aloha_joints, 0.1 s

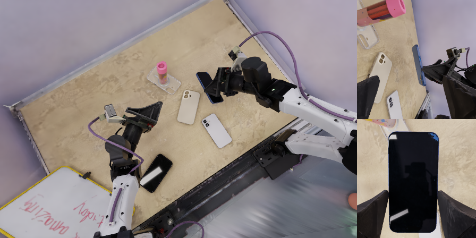R joints 8 74 40 -5 -13 38, 336 -199 120, 70 32 -64, -17 -80 -58, 71. L joints -21 96 42 45 28 -65, 376 42 179, 64 -76 -16, -17 -33 93, 90. Camera 185 62 837, 17 -11 -98, -54 -84 0
[-0.372, 1.679, 0.733, 0.781, 0.487, -1.130, 0.99, 0.148, 1.299, 0.690, -0.089, -0.224, 0.667, 0.79]

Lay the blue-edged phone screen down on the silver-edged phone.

[-0.316, 1.674, 0.648, 0.971, 0.644, -1.399, 1.00, 0.235, 1.233, 0.607, 0.122, -0.332, 0.918, 0.64]
